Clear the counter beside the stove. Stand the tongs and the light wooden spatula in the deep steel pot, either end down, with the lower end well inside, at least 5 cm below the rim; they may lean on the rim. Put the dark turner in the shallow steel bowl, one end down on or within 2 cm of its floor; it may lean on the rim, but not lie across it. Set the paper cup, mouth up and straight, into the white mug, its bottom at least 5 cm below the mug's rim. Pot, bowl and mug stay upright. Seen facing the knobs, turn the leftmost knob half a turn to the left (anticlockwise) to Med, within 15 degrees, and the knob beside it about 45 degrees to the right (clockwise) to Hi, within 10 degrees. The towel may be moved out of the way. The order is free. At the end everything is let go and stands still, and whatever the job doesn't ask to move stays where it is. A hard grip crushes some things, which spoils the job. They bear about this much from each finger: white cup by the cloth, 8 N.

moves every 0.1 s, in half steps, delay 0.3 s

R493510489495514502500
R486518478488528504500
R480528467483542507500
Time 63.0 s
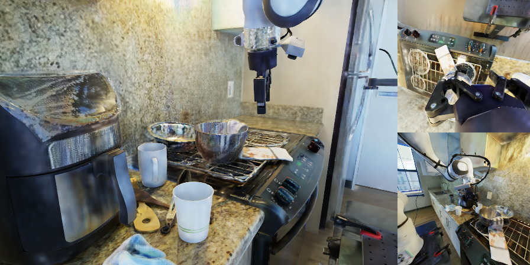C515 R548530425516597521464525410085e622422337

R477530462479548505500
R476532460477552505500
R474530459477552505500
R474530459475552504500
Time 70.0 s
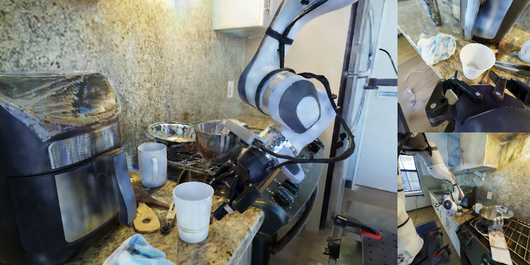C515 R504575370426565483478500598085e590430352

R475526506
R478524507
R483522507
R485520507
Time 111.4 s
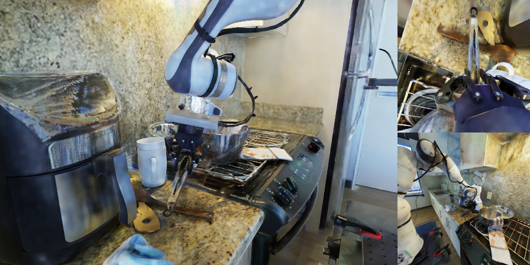C515 R489573418483598488402484512037e568444354

R528488468494502494490
R523496472494502492490
R519494477496502492490
R514490484498502495490
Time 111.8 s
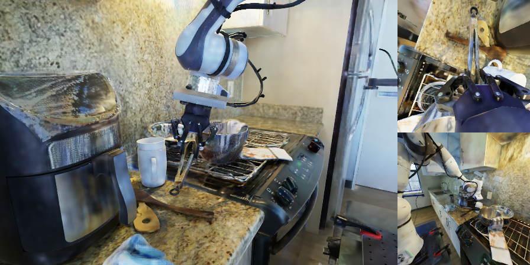C515 R493562418481597486402483512037e576437353

R510488491
R506488496
R504492499
hold
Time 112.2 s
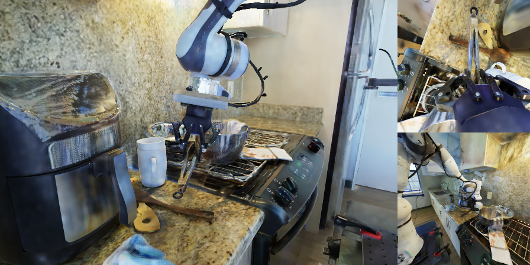C515 R495563415484598485402486513037e576437352

hold
R497504501
R497504501
R497504501
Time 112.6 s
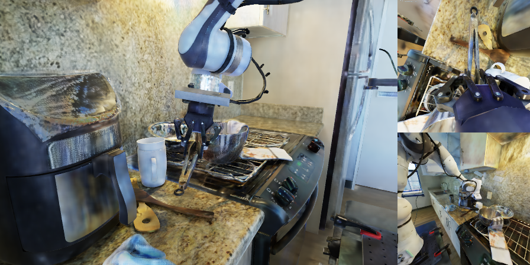C515 R496561414484598485402486513037e578436351

R497504501
R497504501
R497504501
R497504501
R497504503
R483476505505486504490
R472450507510472508490
R464424517513458511490
R462406523514452515490
R471400534514448515490
R482402545514446515490
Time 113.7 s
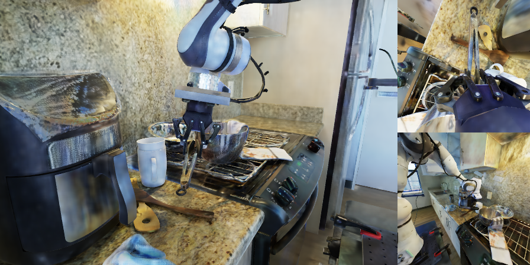C515 R495559415485598487401485506037e578435351

R495408556514446514490
R503414565515448512490
R506420568515448512490
R505422570515450512490
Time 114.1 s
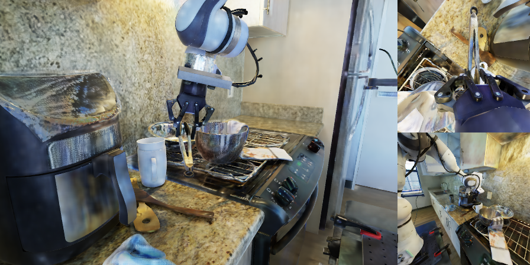C515 R490546419480598491404479481037e582433351

R505424570515450512490
R504424572515450512490
R504426572515450512490
R504426573517450512490
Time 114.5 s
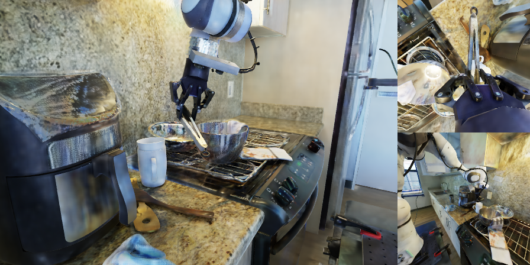C515 R491536429476597493413476457037e585432353

R501428575517450512490
R497430575518450515490
R492438576517448517490
R489444579519448519490
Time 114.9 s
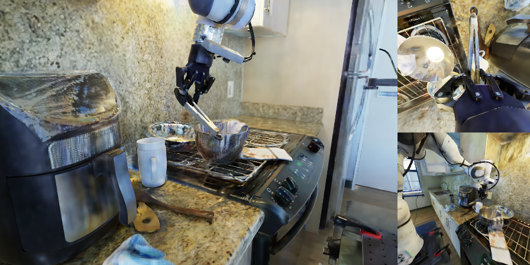C515 R492526440473596496427477436037e587432356

R487460585521448520490
R486474593522450521490
R488498595525452519490
R490518596525456519490
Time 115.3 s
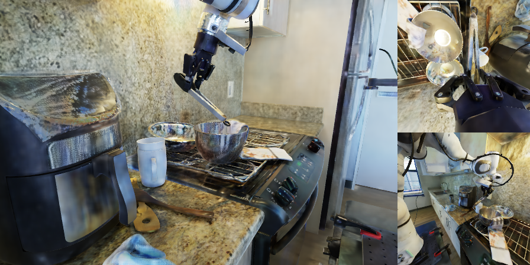C515 R494516451466594499446480418037e588432359

R489548573520468516490
R488572553515480512490
R489588532510488508490
R490596518508494507490
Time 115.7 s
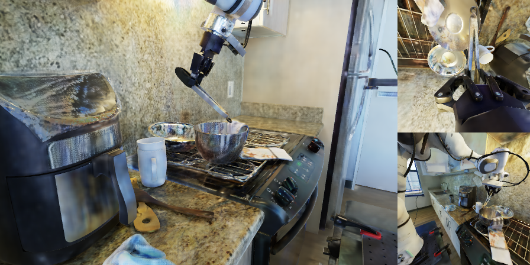C515 R496515462459591500467485407037e587434363

R495598509506496506490
R499590508506498506490
R501568509506498506490
R503554510506498506490
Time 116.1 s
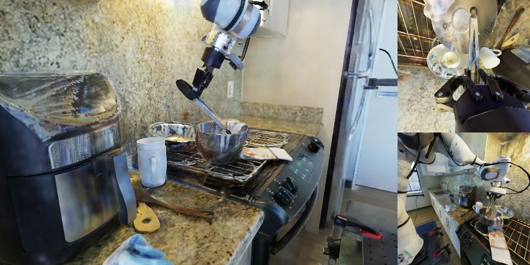C515 R496525466457590500473487405037e584437366

R500544511506500506490
R500540511504500506490
R500536511504500506490
R498528512504500506490
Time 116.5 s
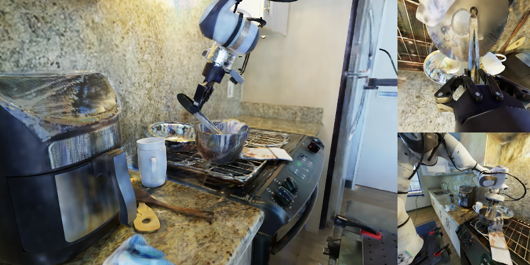C515 R497537465457590500473487404037e581439368

R498524512506500506490
R498522512506500506490
R498522512506500506490
R498522512504500506490
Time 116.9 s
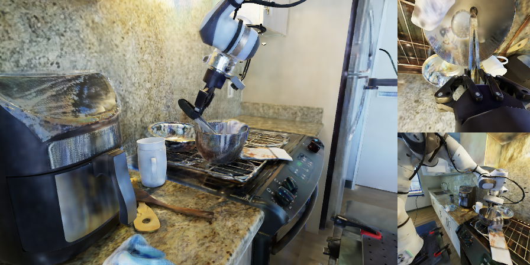C515 R498542465457590500473487405037e580440369

R498522512504500506490
R500522513504500506490
R498516512507500505520
R497512514507500505520
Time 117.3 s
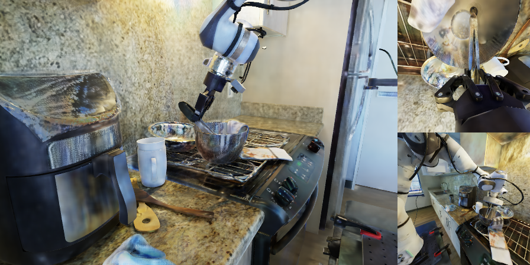C515 R498545465457590500473487405037e580441369

R495508513507500505520
R496506511504500506513
R498506512504500506500
R498506512505498504500
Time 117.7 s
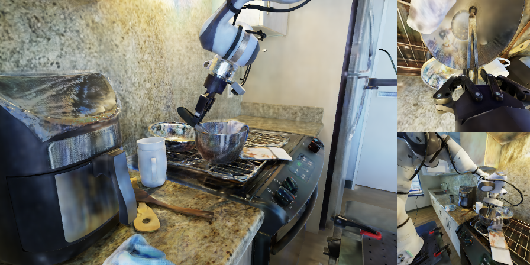C515 R498547465456590500473487405049e580441370

R499508510
R500508506
R499506502
hold
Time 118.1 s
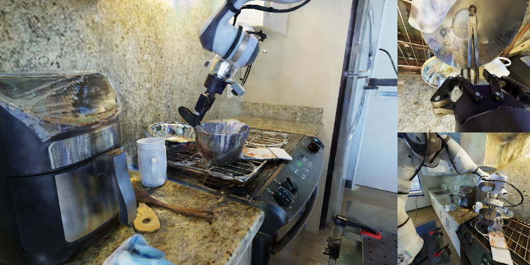C515 R498547466455589501474488404057e580441370

hold
hold
hold
hold
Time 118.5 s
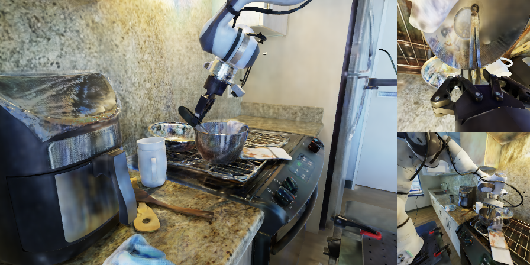C515 R498548466455589502474489404057e579442370

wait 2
R508474501
R515450499
R523432489501502498489
R529420476503502492489
R529436442503504484492
R523456411504508478500
R516480389504510476500
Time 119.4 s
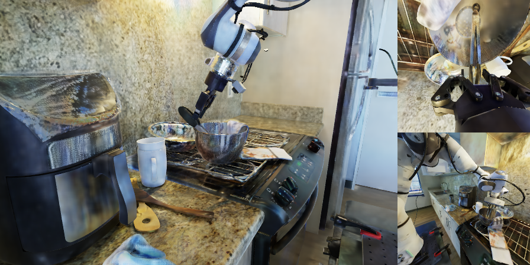C515 R498544467454589503474490404054e580441370

R511496383505512474500
R510508387506512477500
R512514394505512479500
R512518400506512483500
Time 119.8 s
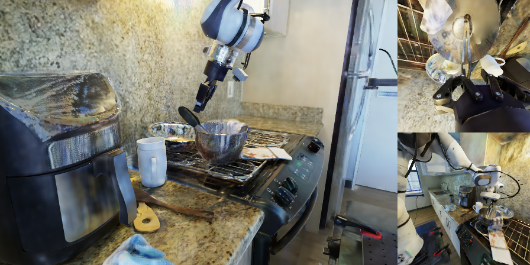C515 R499536458463593507472496404046e586434362

R512520405506514483500
R514524407505514485500
R513526409505512487500
R512530413504512489500
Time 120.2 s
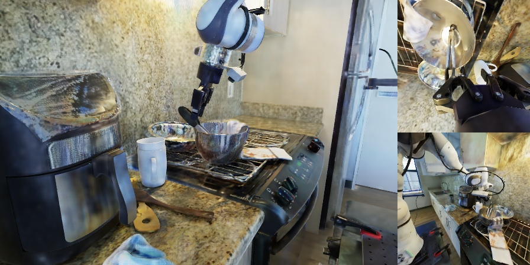C515 R498539443473596511468502405046e588431355

R513532415503510491500
R514536418503510491500
R513538420503510492500
R514540424505510493500
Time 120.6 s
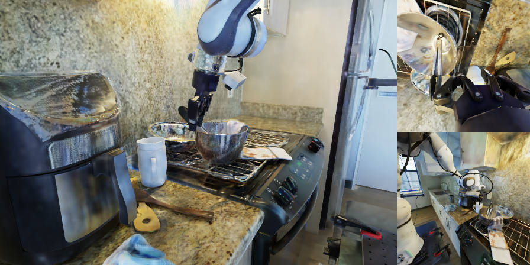C515 R497545429481597514465507407046e590429351

R513540426504508495500
R515542427504508495500
R516544429503508497500
R516548431503508497500
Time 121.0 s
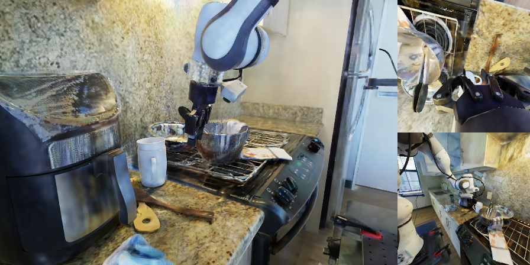C515 R497551417485598515463509407046e590429348

R516550431503506497500
R515554433503506499500
R512556436503506499500
R510542461503506499500
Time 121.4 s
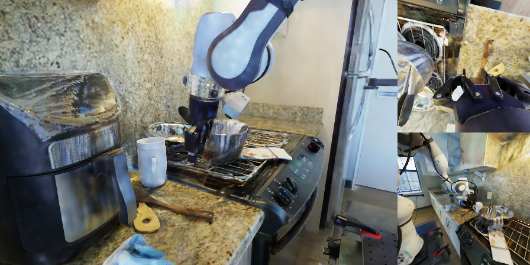C515 R499560404487598516462510408046e589429346

R508540467503506499500
R505534474504506499500
R505532474504506499500
R504528478504506499500
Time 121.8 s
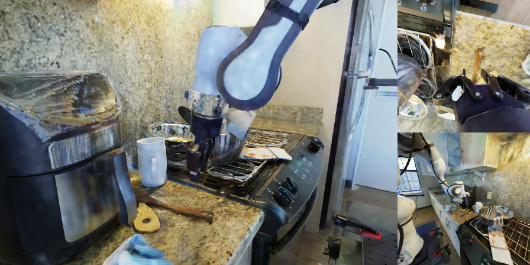C515 R500568393488598516462510408046e587430343

R504524482503504499500
R503520486
R503518491
R503516492503506499500
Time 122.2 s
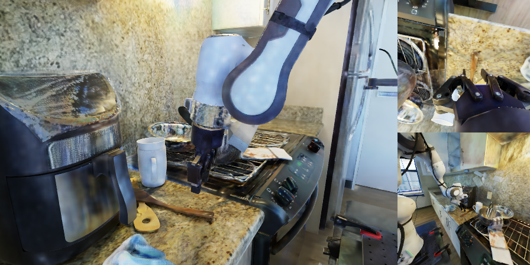C515 R501572389488598516461510408046e585430342

R501516492504506499500
R501514492504506499500
R501514492504506499500
R503512499
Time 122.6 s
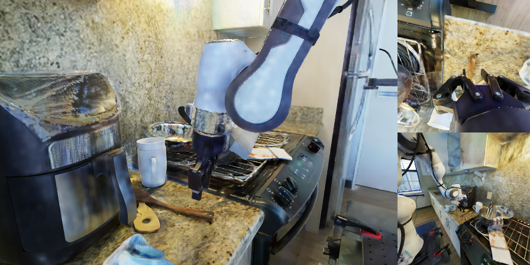C515 R501575386488598516462511408046e583431341

R502508505
R500504511
R500500511
R500500511
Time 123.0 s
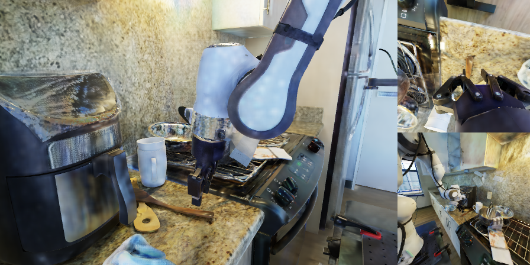C515 R501576383488598517461511408046e582432340

R500500511
R499500508
R498500506
hold
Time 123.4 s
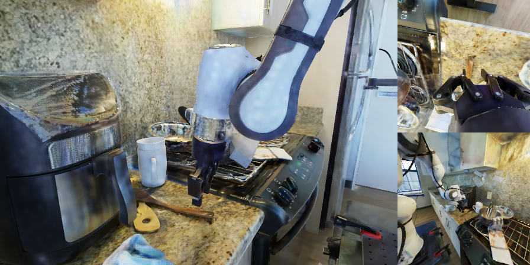C515 R502577384489598518460512409046e581432340

hold
hold
hold
hold
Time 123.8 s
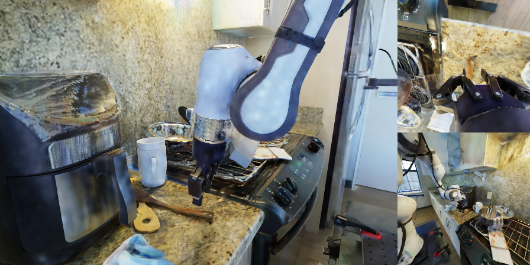C515 R502577384489598518459512410046e581432340

hold
hold
hold
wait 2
R499522502499498502500
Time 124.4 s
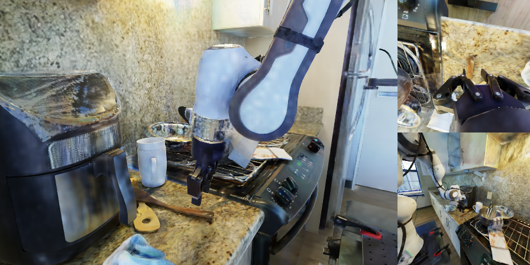C515 R501577385489598519459513410046e580432340

R498542506501498504500
R497556509500498506500
R499564510
R499556508
R497542508
R494526504
R492516504
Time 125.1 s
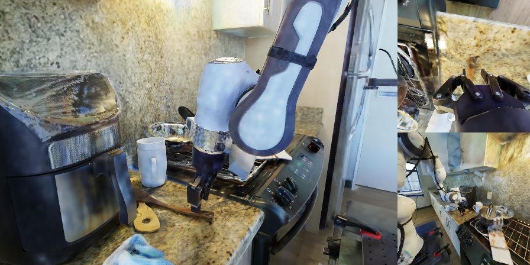C515 R501584385487597519459512410046e575435340

R493510502
R496506501
R497504501
hold
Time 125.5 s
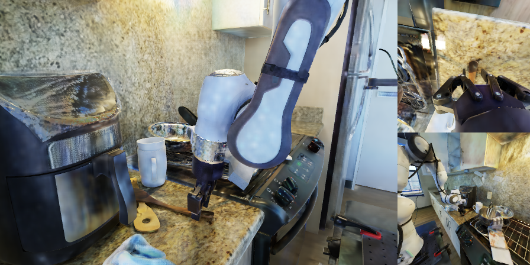C515 R501588386487597520459513410046e571438341

hold
hold
R500502500499500502460
R500502500499500502460
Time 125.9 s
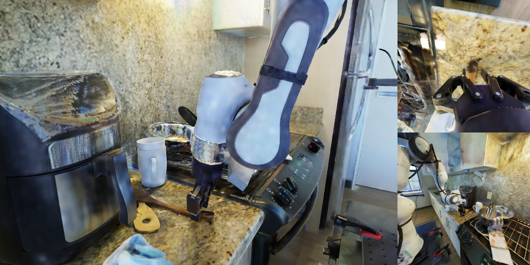C515 R501589386487597520459513410046e571439341

R501502498502500501460
R501500498500500500467
R503500499500500500476
R503500499500500500477
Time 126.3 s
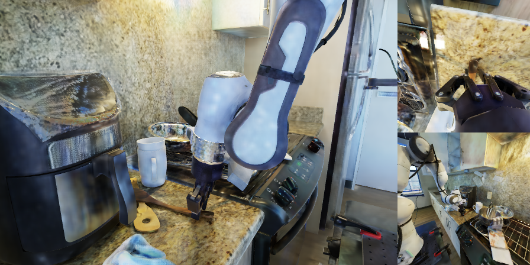C515 R500589387486597519459512409028e571439342

R503500499500500500477
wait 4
R498498499
R496494501
R481492506500502500490
R469490510500506500490
R445488517500512500490
R429490522501520498490
R419490520499524496490
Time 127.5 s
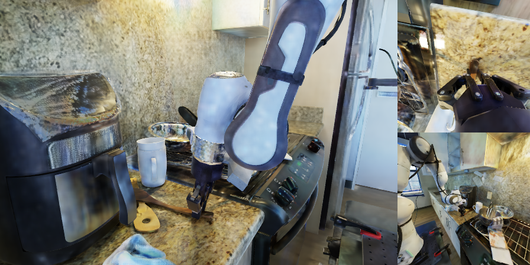C515 R500589387485597519459512410023e570439342

R410488519499526496490
R417478518499526496490
R426466516501524496490
R444442514501520496490
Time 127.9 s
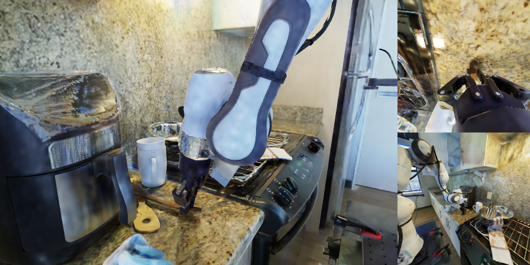C515 R493587389485597520454511412023e569440341

R460420511500516494490
R476394508500510494490
R492374506499508496490
R506358506499506496490
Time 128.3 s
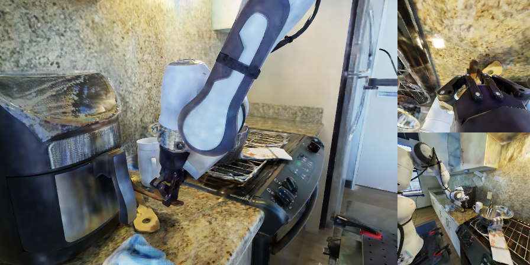C515 R481582391487597521445511417023e566442339

R519352507499506496490
R523388502498504495490
R522428499498504495490
R520464497499504496490
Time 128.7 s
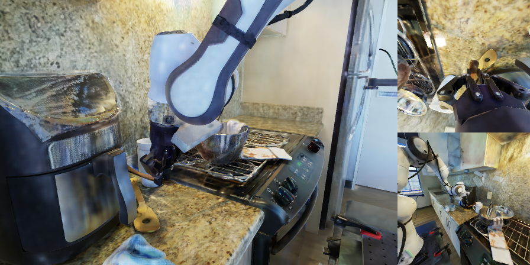C515 R477567393488597522444511418023e571438338

R520486498502504494490
R520492498502504494490
R517492500502504494490
R513490498
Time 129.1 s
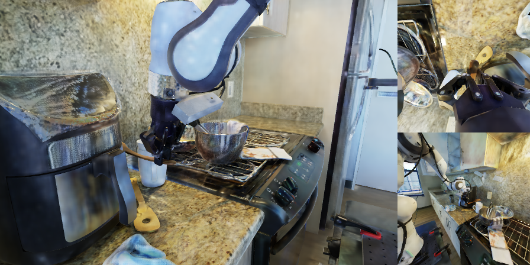C515 R478556393487597521443510418023e578434339

R509488499
R505490498
R503492499
hold
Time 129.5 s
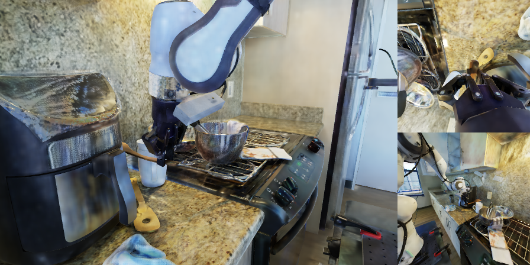C515 R479557393489597522443512419023e579433338

hold
hold
hold
hold
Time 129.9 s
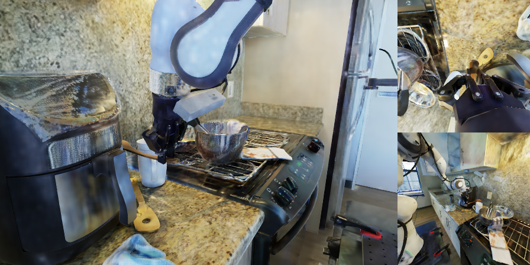C515 R480555393490597522442512419023e580433339

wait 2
R497468516502496505490
R498436531507494509490
R500410549508490513490
R504396554509490516490
R512402557507490515490
R519412555506488513490
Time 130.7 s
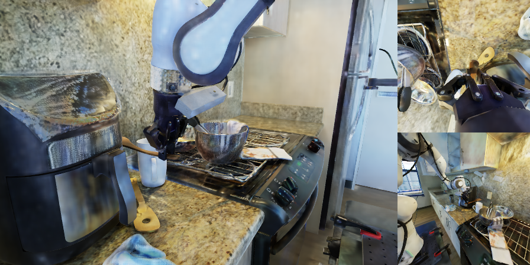C515 R480551395488596524443513419023e582432339

R524426557505486510490
R525434562506486508490
R529442568506486506490
R532446573507486505490
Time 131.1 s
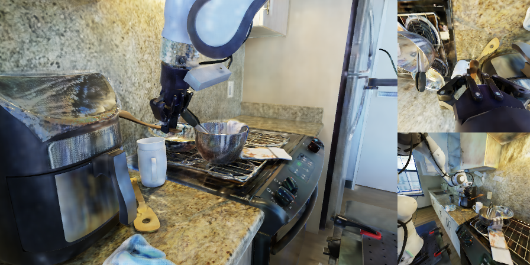C515 R481537405481594528445513418023e591428343

R535452576507486505490
R536456578505486504490
R540462580506486502490
R539466582504486501490
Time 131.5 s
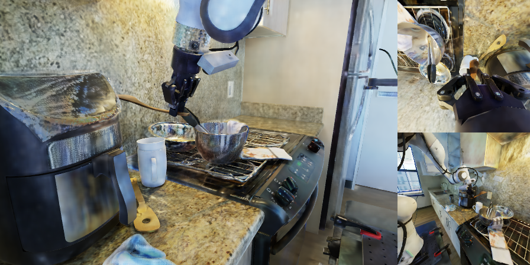C515 R485529413478593529447514416023e597426345

R539472582502486501490
R537474581502486501490
R537476583503486499490
R534476584503486499490
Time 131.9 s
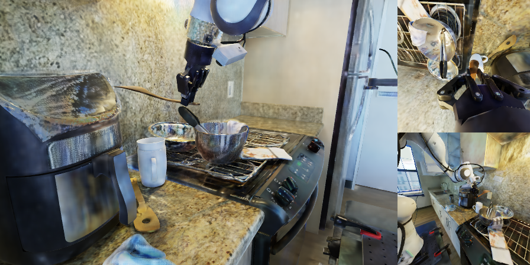C515 R493524427476592531452516414023e602425348

R533478586501486496490
R535480589501486496490
R535484593501488492490
R534490597501488492490
